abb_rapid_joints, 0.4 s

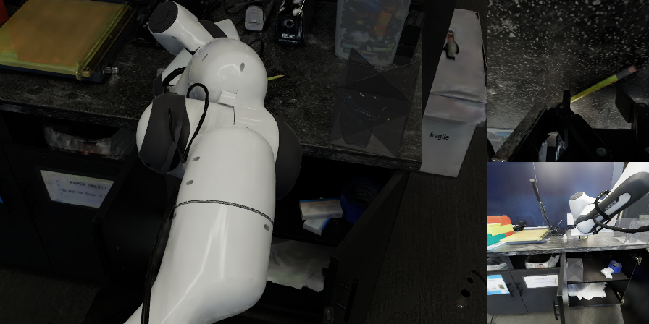R joints 7 69 21 -52 -65 136 67, 866 205 395, 54 -24 -81, 28 96 -10, 60. Camera -192 -103 1228, 68 18 -71, 26 -97 0
MoveAbsJ [6.5,68.7,21.3,-52.2,-65.2,136.1,66.8], vmax, fine, tool0;
g_MoveTo 59.5;

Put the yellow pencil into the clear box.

MoveAbsJ [2.2,57.2,19.7,-72.2,-68.6,140.3,75.8], vmax, fine, tool0;
g_MoveTo 60.0;
